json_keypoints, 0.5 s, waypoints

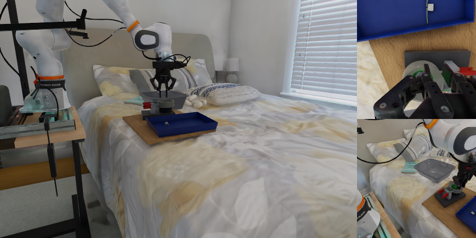R 523 -166 156, 0 2 -100, -99 17 0, 29. Camera 164 -1309 344, 35 90 -25, 93 -36 0
{"arm": {"points": [522.6, -168.5, 276.1, 546.9, -170.5, 156.1, 498.9, -162.2, 156.1]}}

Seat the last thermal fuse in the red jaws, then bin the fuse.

{"arm": {"points": [485.5, -256.7, 243.5, 511.8, -255.1, 124.0, 464.5, -247.6, 123.3]}}
